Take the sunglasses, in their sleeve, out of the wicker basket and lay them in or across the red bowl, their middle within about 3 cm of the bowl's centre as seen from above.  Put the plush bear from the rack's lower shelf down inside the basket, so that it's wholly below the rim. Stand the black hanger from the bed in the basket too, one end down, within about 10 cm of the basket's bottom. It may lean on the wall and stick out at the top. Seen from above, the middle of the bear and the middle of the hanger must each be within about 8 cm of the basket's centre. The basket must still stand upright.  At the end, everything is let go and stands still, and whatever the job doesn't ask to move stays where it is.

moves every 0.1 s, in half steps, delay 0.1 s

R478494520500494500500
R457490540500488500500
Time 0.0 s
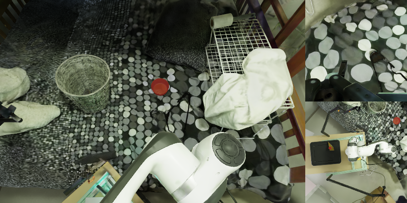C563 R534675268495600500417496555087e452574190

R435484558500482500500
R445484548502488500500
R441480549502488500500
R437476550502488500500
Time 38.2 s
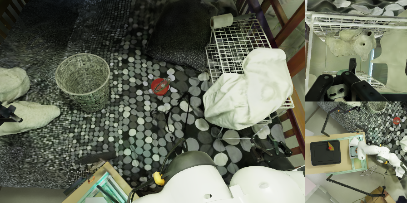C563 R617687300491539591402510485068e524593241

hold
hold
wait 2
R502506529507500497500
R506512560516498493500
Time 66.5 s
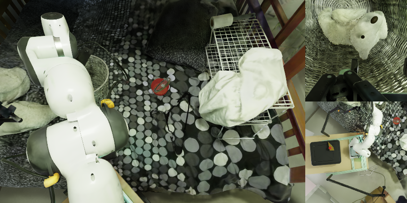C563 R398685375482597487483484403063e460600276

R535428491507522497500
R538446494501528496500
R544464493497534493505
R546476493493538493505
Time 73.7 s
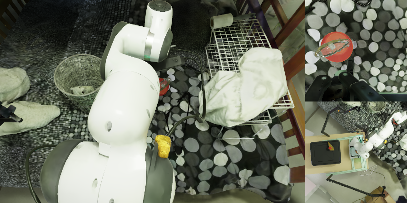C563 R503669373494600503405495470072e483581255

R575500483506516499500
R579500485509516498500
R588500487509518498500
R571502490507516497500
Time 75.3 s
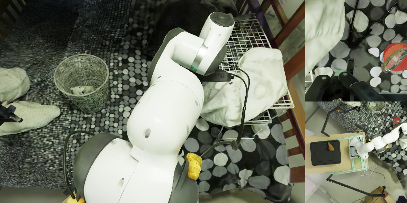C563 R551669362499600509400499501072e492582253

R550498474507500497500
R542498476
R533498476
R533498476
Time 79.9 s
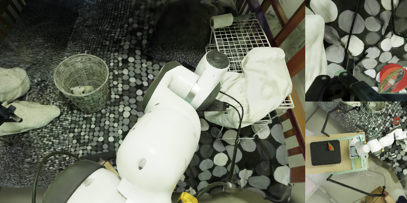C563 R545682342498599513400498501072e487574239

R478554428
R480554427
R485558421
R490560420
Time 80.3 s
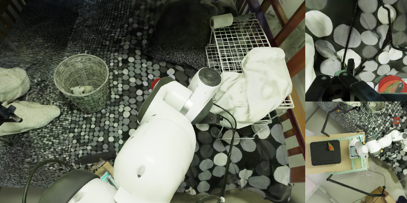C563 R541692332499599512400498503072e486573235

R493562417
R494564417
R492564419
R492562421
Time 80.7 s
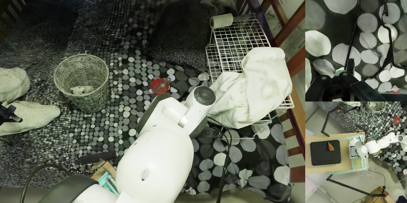C563 R540703322500599512400500504072e485572233

R489562422
R489562422
R490558429
R495542446
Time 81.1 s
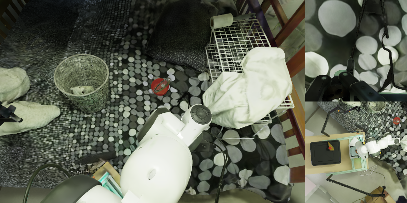C563 R539712312500599512400500504072e486572233

R497536454
R499532463
R501532467
R502530470
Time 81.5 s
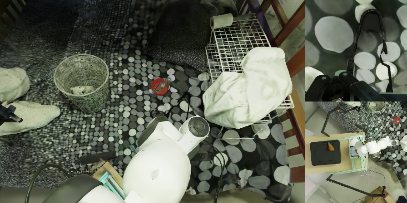C563 R537718304500599512400500504072e486572233

R503528474
R504526478
R506524483
R505524485
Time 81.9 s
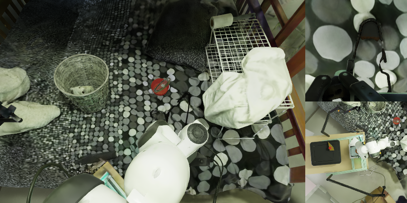C563 R536721300500599513400500504072e486572233

R505524485
R505524485
R506518489
R507514495
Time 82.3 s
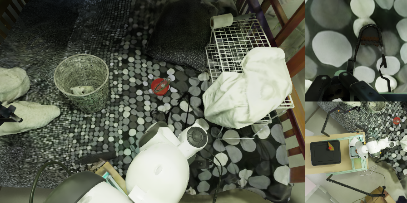C563 R536723298500599513400500504072e487572234

R506510499
R506508499
R506508499
R506508499
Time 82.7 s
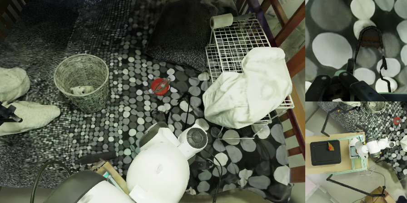C563 R536724297500599512400500504071e487573234

R506508501
R504506503
R501504504
R501502506
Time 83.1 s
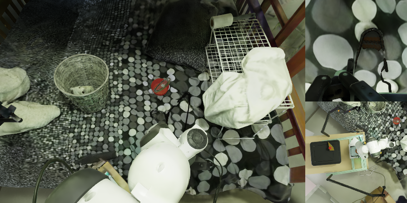C563 R537725297500599512400500503071e488573235

R503500507
R503498505
R504498503
hold
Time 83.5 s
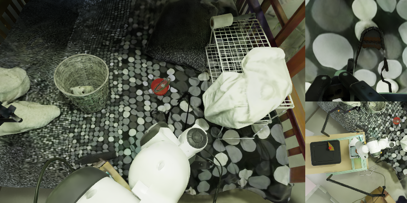C563 R537725297500599512400500503071e488573236

hold
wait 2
R497528504
R496558509
R497580514
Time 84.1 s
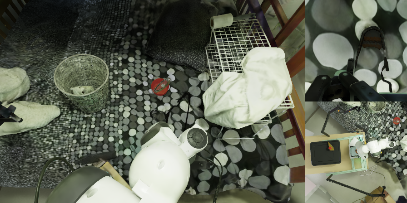C563 R537726298500599513400500503071e489574237

R501590515
R505578513
R508566512
R510552512
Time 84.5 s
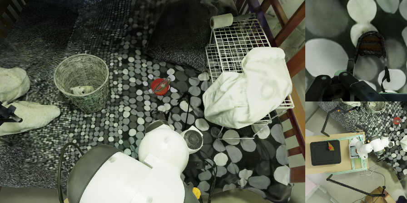C563 R535737299499599512400499503071e493579247

R510540512
R508532510
R509522508
R507520506
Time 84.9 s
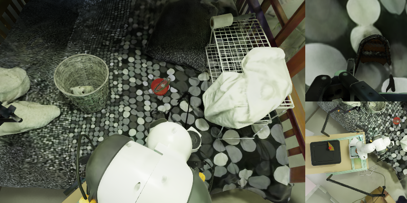C563 R535743300499599512400499503071e498583252

R507518506
R507518504
R507518504
R507516504
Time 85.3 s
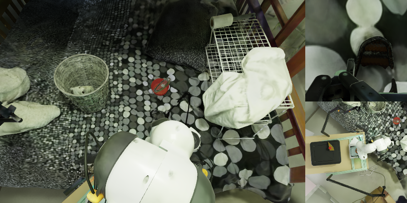C563 R535746300499599512400499503071e500585254

R507510504501500496460
R507506504501500496460
R505502503501500496460
R498504500498500500460
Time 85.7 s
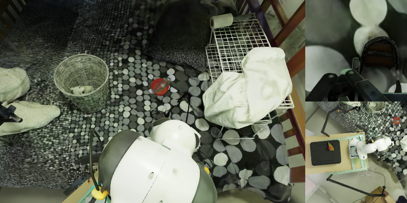C563 R537747301501599512400500503058e501586255

R495506497498500500460
R495506497498500500460
R495506497498500500460
R495506497
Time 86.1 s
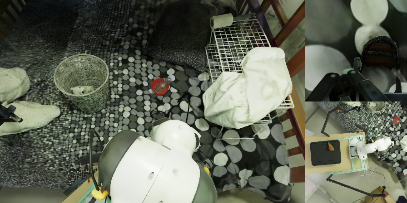C563 R537747301501599512400500503056e501586255

R495506497
R496506497
R496506497
R496506497
R496506497
R496506497
R496506497
R496506497
R496506497
R496506497
R496506497
R496474497
R496444497
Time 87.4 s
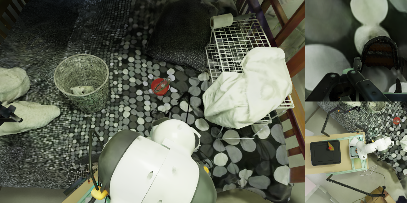C563 R537747301501599512400501503056e501586255

R496414497
R496386501
R484364499501502504490
R470356496502504509490
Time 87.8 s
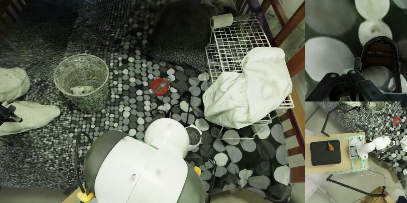C563 R538741302502599510400502501056e495583253

R449348492502506513490
R435346491499506516490
R417344489496508522490
R406342489495508524490
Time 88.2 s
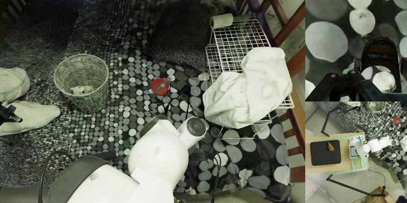C563 R534723304496600508400496502056e487574238

R402344490493508525490
R402346490493508523490
R405346495491508523490
R407348495489508522490
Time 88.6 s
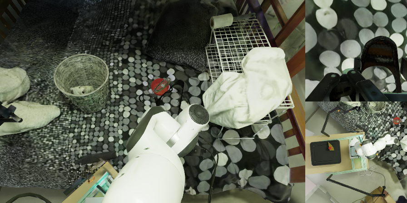C563 R519704305482598505402482505056e481569221

R411350496489508522490
R411352498489508522490
R410354500489508524490
R408356502489508524490
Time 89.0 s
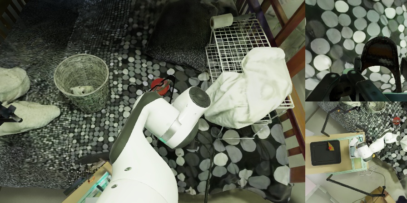C563 R506684306470595501405470508056e477568210

R408360502489510526490
R408362502488510528490
R408364500486510530490
R408368500483510531490
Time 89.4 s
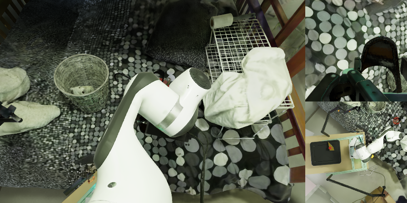C563 R491665309456590497411457511056e475569205

R406370501483510533490
R406374501481510533490
R403378503481510535490
R403384503478510536490
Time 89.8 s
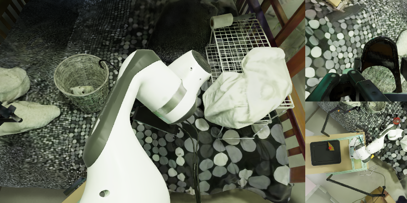C563 R476648310440580494421442517056e475569205

R403388505478510538490
R403392505475508540490
R403396507475508542490
R403398507475508544490
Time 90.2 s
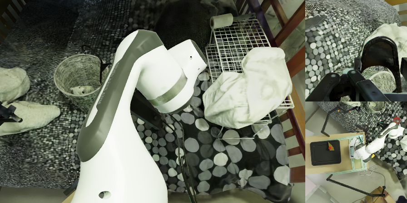C563 R460632312424564491436427525056e476569206

R401400506475508544490
R399400506473508543490
R399400504473506543490
R398398501472506545490
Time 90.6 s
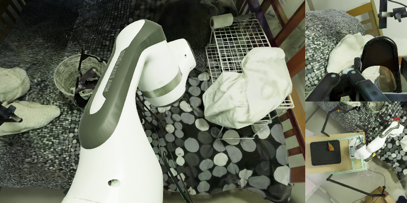C563 R443618315410542489457416534056e476568209

R398400500472506545490
R396402497472506545490
R431434490479504532490
R462462484484502517490
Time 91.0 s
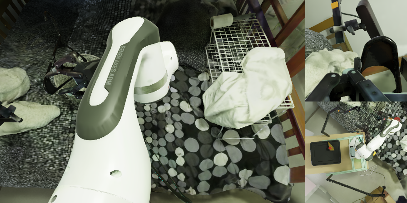C563 R427604318402518489479412543056e476568211

R491484482489502506490
R501490484491502502490
R504490482492502500490
R504490482492500500490
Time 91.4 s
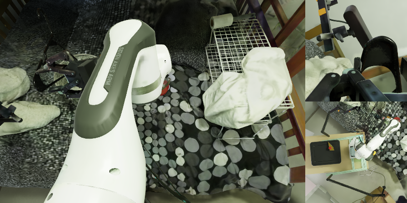C563 R424601318401513489483413546056e476568211

R504492482494500499490
R504492482
R505494485
R504496489
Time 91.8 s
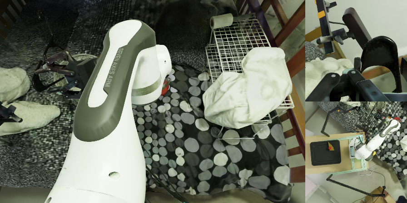C563 R424600317401513489483414548056e476568210

R503500495
R502504498
R502504500
R500504502
